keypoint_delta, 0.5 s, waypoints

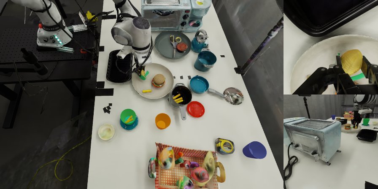R 2 786 548, 0 100 0, 51 0 86, 38. Camera 844, 1 89 45, 100 -1 0

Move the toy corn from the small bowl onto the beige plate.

R509519494521499532482499467
